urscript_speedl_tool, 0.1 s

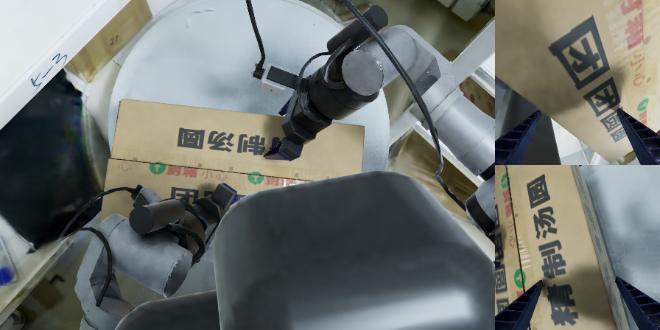R 50 1025 262, -57 81 -15, 29 37 88, 101. L -50 1024 99, 29 92 26, 51 -38 77, 103. Camera 1196, 0 98 19, 100 0 0

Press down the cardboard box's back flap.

speedl(in_tool([0.000, 0.000, 0.000, 0.00, 0.00, 0.00]), a=5) # right
rq_move(4) # right
speedl(in_tool([0.001, -0.007, -0.004, 0.00, 0.00, 0.00]), a=5) # left
rq_move(0) # left
